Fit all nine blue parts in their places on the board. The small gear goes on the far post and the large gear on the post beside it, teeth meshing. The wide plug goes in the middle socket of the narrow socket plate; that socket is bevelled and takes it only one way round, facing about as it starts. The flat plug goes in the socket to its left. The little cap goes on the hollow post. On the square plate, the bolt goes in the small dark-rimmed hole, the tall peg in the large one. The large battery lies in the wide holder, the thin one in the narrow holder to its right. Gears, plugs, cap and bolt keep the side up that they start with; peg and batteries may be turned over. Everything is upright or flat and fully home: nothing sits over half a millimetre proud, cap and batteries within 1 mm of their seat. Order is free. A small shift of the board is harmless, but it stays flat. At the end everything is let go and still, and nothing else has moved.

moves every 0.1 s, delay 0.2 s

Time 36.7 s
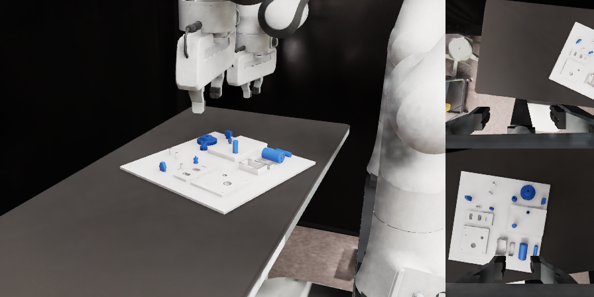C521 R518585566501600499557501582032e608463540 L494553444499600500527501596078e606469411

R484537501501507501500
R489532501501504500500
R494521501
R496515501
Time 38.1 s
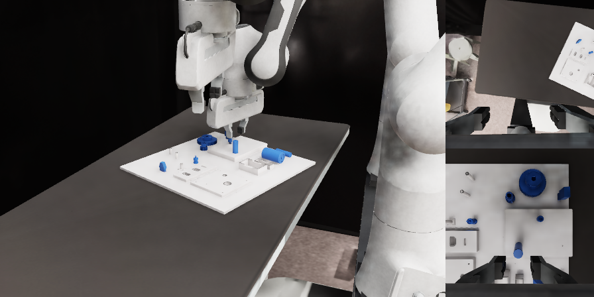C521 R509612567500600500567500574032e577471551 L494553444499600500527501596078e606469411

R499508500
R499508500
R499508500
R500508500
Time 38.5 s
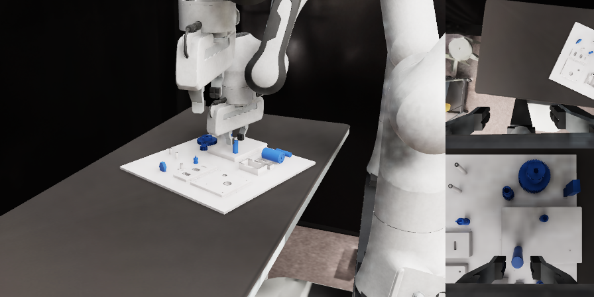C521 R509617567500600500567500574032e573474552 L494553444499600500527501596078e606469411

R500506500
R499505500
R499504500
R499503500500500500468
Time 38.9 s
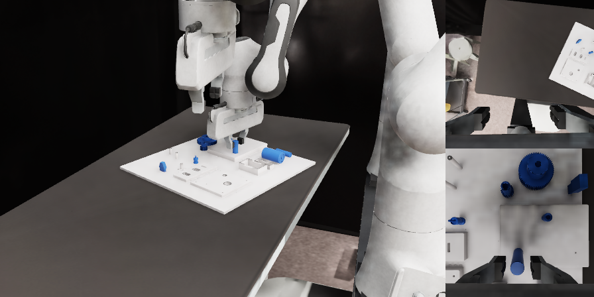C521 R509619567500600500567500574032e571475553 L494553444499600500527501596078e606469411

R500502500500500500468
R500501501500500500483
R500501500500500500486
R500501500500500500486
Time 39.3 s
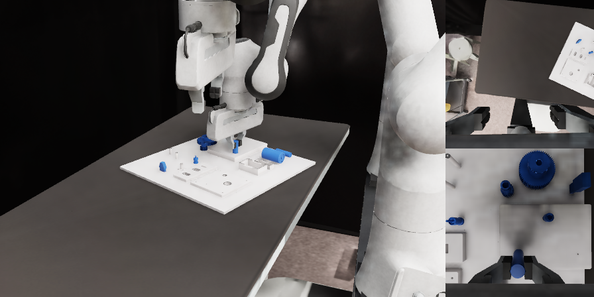C521 R509620567500600500567500574015e570475553 L494553444499600500527501596078e606469411

R500501500500500500486
R500501500
R500500500
hold
R500500500
R500498500
R500495500
R500491500
R501486500
R501483500
R501483499
R500483488
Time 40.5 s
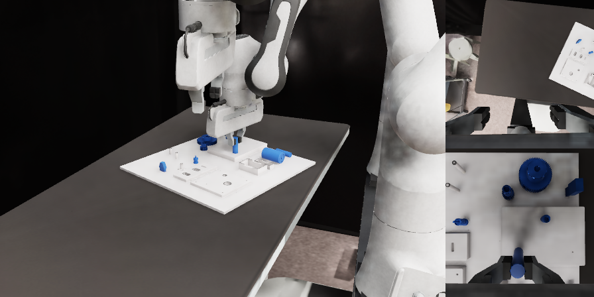C521 R509617567500600501567500574015e573474552 L494553444499600500527501596078e606469411

R499482477
R496485457
R495488445
R494496438
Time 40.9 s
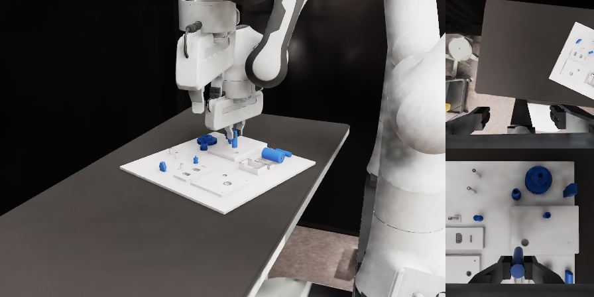C521 R508610561500600500567500574015e577471549 L494553444499600500527501596078e606469411

R494499441
R493504448
R492507451
R494511462
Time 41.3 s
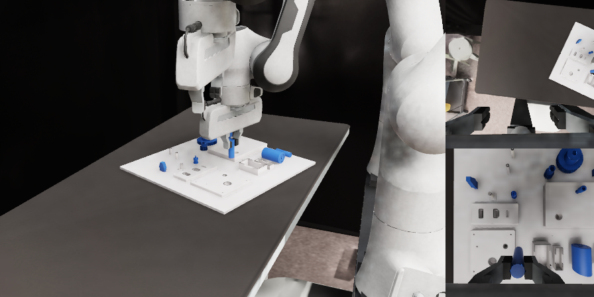C521 R505609536500600500567500574015e578470542 L494553444499600500527501596078e606469411

R496512470
R498512485
R498510493
R499505500
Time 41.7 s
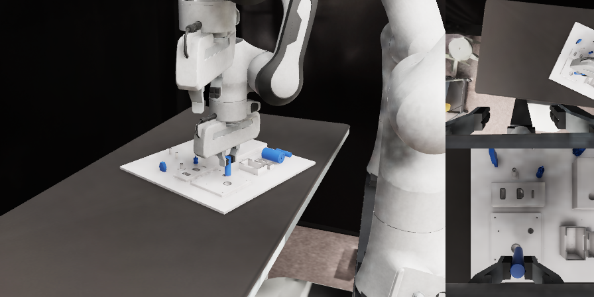C521 R503614520500600500567500574015e572473537 L494553444499600500527501596078e606469411

hold
R500498500
R500497499
R500498500
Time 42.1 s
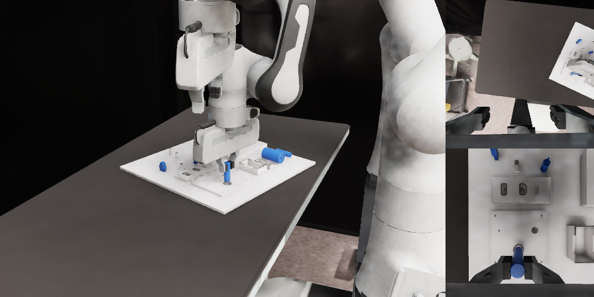C521 R503616520500600500567500574015e569475537 L494553444499600500527501596078e606469411

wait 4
R500502499
R500505499
R500506499
R499506500
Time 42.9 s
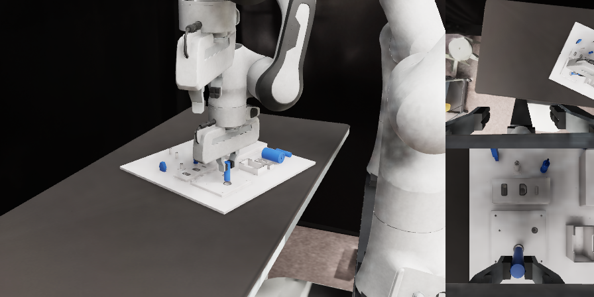C521 R503616520500600500567500574015e569475537 L494553444499600500527501596078e606469411

R499504500
R499503500
R499504499
R498505500
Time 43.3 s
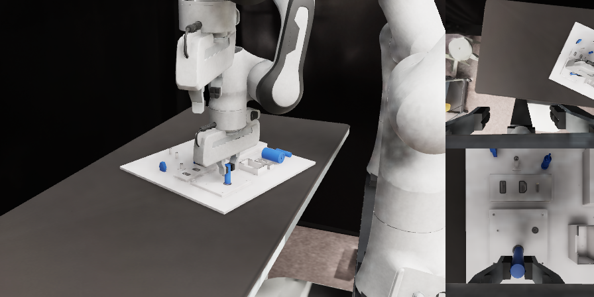C521 R503618520500600500567500574015e568476537 L494553444499600500527501596078e606469411

R498504500
R499502500
hold
hold
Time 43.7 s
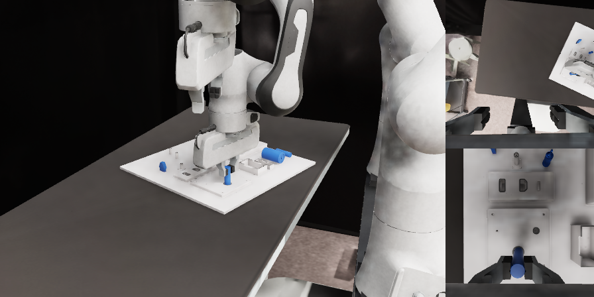C521 R503619520500600500567500574015e567476536 L494553444499600500527501596078e606469411

R499501500
R500502500
R500503500
R500504500
R499502500
hold
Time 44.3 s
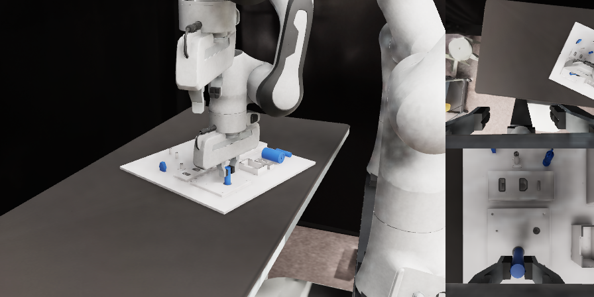C521 R503620519500600500567500574015e566477536 L494553444499600500527501596078e606469411

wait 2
R499500500500500500517
R499500500500500500517
R500500500500500501516
hold
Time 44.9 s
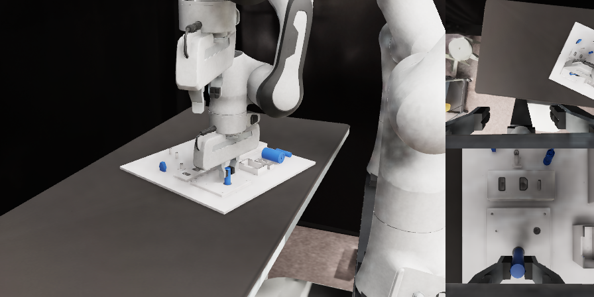C521 R503620519500600500567500574023e566477536 L494553444499600500527501596078e606469411

hold
hold
hold
hold
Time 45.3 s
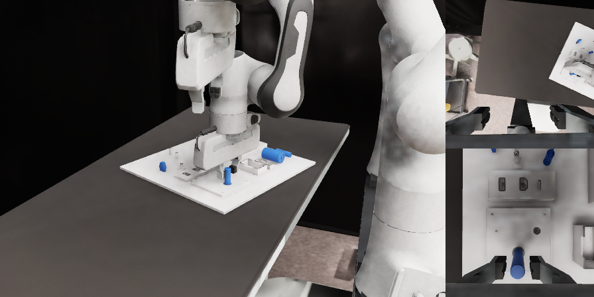C521 R503620519500600500567500574030e566477536 L494553444499600500527501596078e606469411

R500495500
R500490500
R501483500
R502479500
R496480509
R491483518
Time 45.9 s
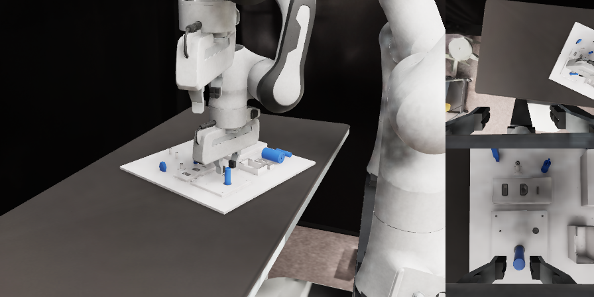C521 R502616519499600500567500574030e569475537 L494553444499600500527501596078e606469411

R481490534
R475494543
R471500549
R471506548
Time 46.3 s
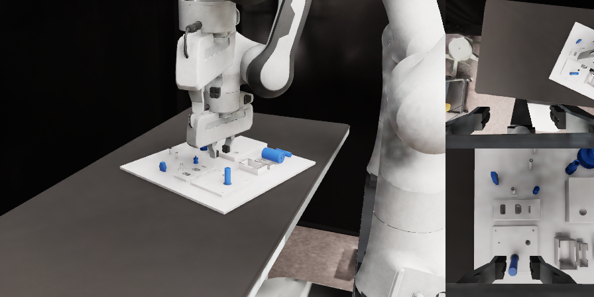C521 R497609529499600501567500574030e573473540 L494553444499600500527501596078e606469411

R475512541
R477514536
R483517526
R487519519499500499500
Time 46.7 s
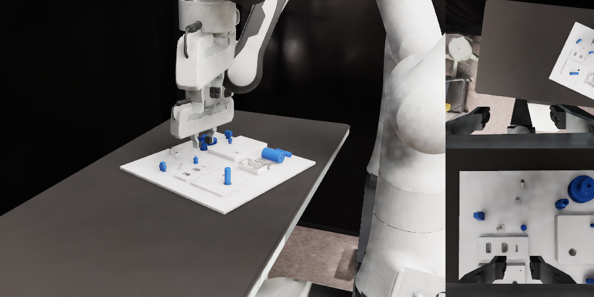C521 R486612549499600501567500574030e566477547 L494553444499600500527501596078e606469411

R494517508
R496512503
R499504500
hold
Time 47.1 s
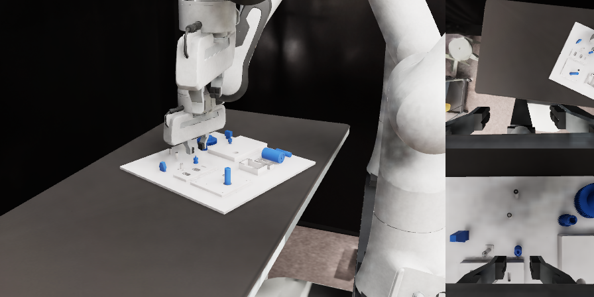C521 R482619556500600500568500574030e559483550 L494553444499600500527501596078e606469411

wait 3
R500505500
R500509500
R499511500
R498507500
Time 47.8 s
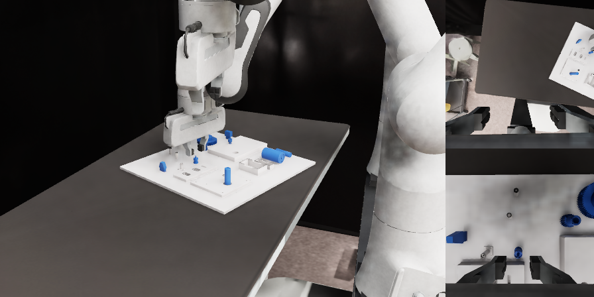C521 R482621556500600500567500574030e558484551 L494553444499600500527501596078e606469411

R499505500
R500506500
R500509500
R499506500
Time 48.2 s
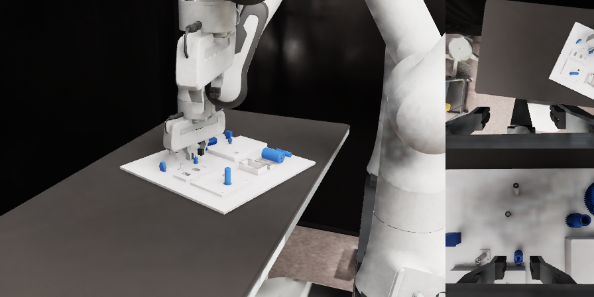C521 R482624556500600500567500574030e556486551 L494553444499600500527501596078e606469411

R499503501
R499502501
R500503500500499500469
R499502500500499500469
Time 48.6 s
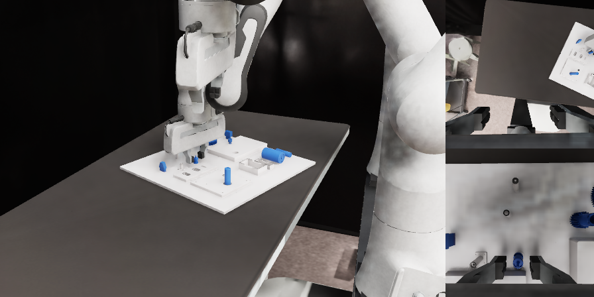C521 R482626556500600499567500574030e555487551 L494553444499600500527501596078e606469411

R499501500500500500486
R499501500500500500488
R500501500500500500488
R500501500500500500488
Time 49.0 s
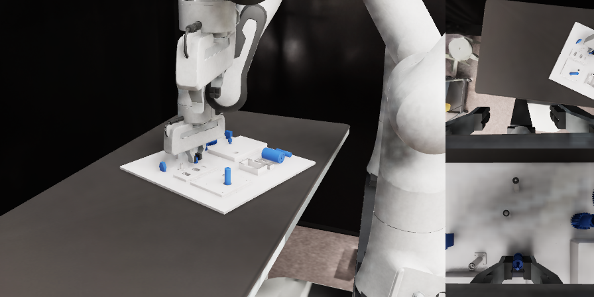C521 R481626556500600499567500574012e555487551 L494553444499600500527501596078e606469411

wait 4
R500496500
R500492500
R494482493
R490474486
R483480477
R481492474
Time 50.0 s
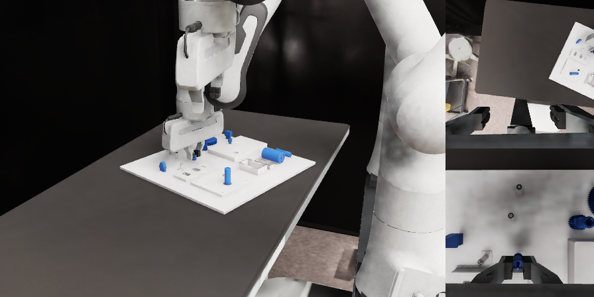C521 R480622555500600500567501574012e556486550 L494553444499600500527501596078e606469411

R486505481
R491508490
R497503499
hold
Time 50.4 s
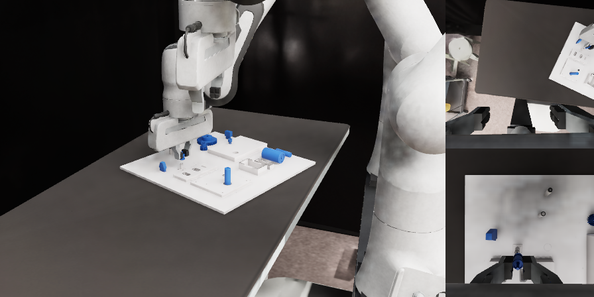C521 R473620546500600499567500574012e555486547 L494553444499600500527501596078e606469411

R501498500
R501498500
R501499500
hold
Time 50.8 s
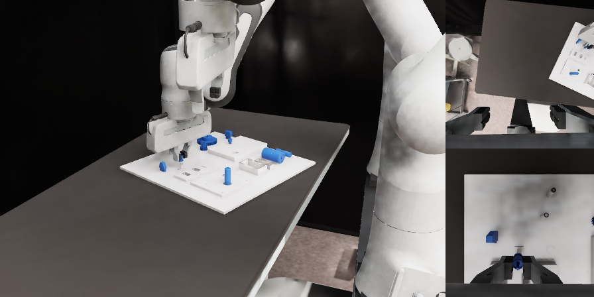C521 R472620546500600499567500574012e554487547 L494553444499600500527501596078e606469411

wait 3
R500502500
R500505500
R499507500
R499506500
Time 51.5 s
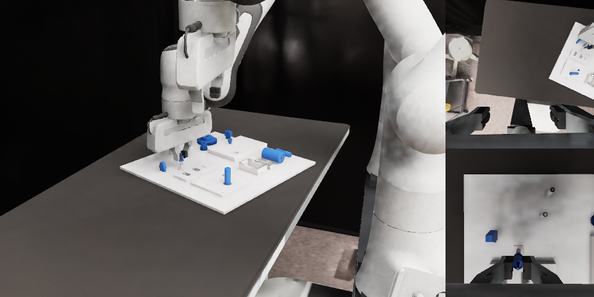C521 R473620546500600500567500574012e554487547 L494553444499600500527501596078e606469411

R499504500
R499503500
R499504500
R499505500
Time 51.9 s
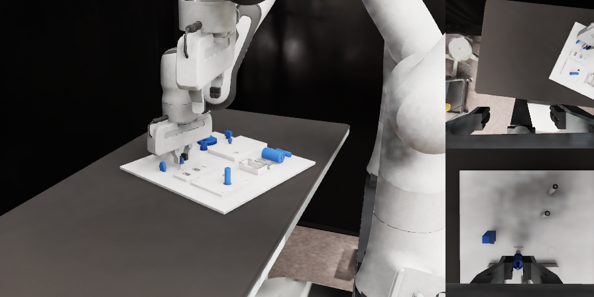C521 R473622546500600499567500574012e553488547 L494553444499600500527501596078e606469411

R499504500
R499502500
hold
hold
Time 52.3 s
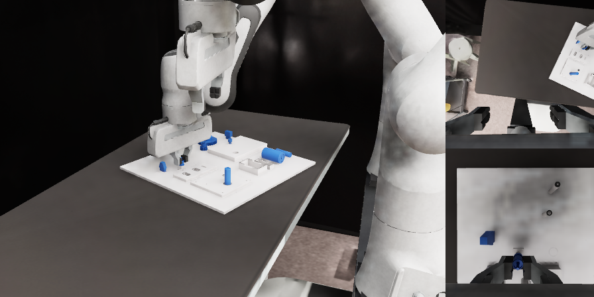C521 R473623546500600499567500574012e553489547 L494553444499600500527501596078e606469411

R499501500500500500517
R499500500500500500517
R499500500500500500516
hold
hold
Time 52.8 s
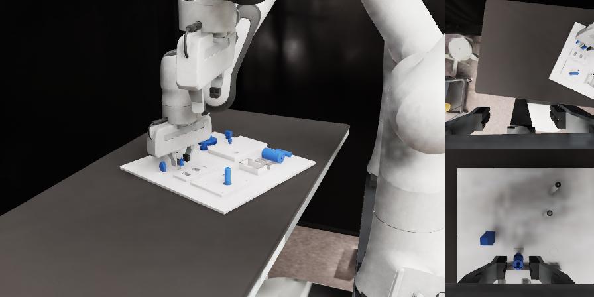C521 R472623546500600499567500574029e553489547 L494553444499600500527501596078e606469411

hold
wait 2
R500490500
R500479500
R500459500
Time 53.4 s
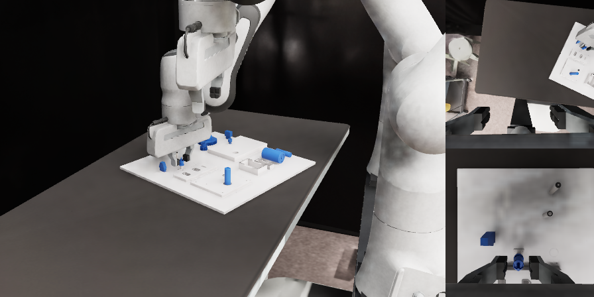C521 R472623546500600499567500574028e553488547 L494553444499600500527501596078e606469411

R501448499
R500442499
R499442499
R495443498
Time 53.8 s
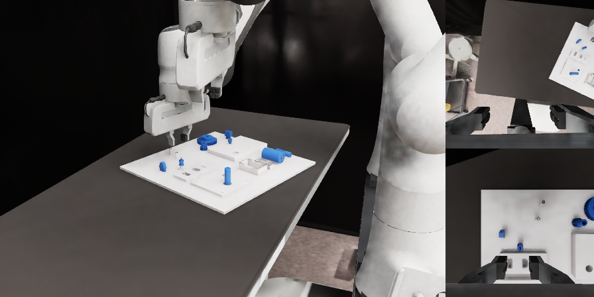C521 R471606546500600500567500574028e562481545 L494553444499600500527501596078e606469411

R491443497
R482476495
R476508494500501500500
R479546495
